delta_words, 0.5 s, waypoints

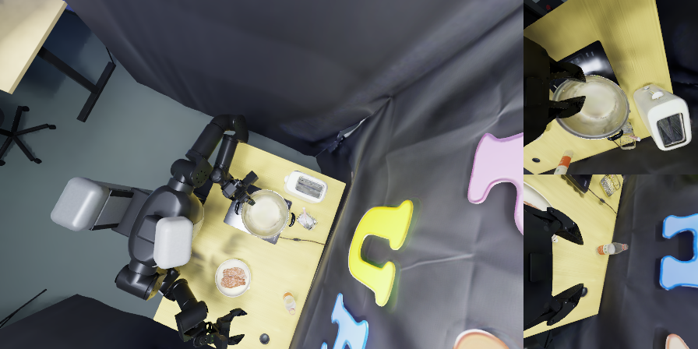R -73 1211 -570, 79 60 -13, -14 -3 -99, 92. L -58 1265 51, 34 93 -16, 61 -35 -71, 34. Camera 1446, 0 99 15, 100 0 0

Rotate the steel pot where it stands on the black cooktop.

L left 29 down 18 away 24 tipaway 1 ccw 5 tipright 1 open 1
